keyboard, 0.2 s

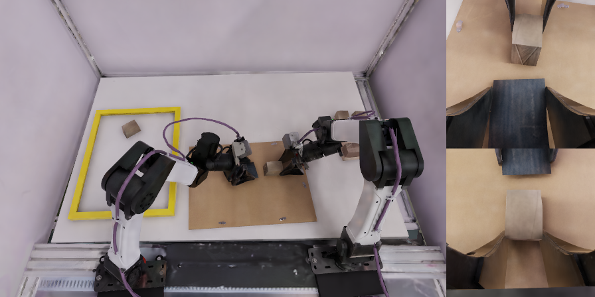R 178 832 415, -88 46 -12, -13 1 99, 39. L 69 826 409, 93 34 15, 18 -6 -98, 65. Camera 856, -2 86 51, 100 3 0

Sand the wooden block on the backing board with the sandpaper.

R> a1 r2 j1 x39 L> d3 r4 s3 x41
